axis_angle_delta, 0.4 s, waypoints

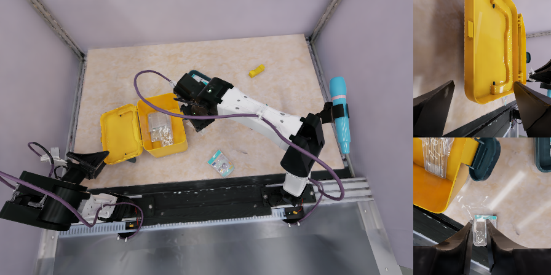R 254 12 149, 20 27 -94, 56 -82 -12, 20. L 184 375 95, 87 -40 -29, 9 -45 89, 89. Camera -36 -3 840, 34 -1 -94, -8 -100 -2

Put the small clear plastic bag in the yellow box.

right position: -0.1 10.9 3.2; rotation: 0.22 -0.26 -0.94 24.0; gripper: 0.0
left rotation: -0.88 -0.37 0.31 0.1; gripper: 9.0
